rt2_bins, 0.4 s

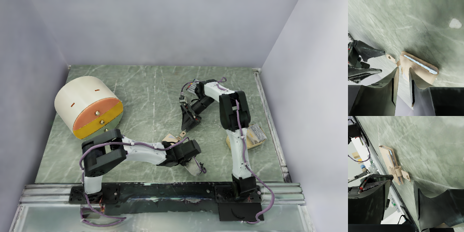R 309 -87 33, -42 71 -57, 29 -49 -82, 45. L 209 -65 35, 47 -36 -80, -59 54 -60, 19. Camera -180 10 948, 52 -4 -85, -1 -100 4

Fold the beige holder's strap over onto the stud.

0 128 128 128 129 128 127 123 128 128 128 128 127 128 198
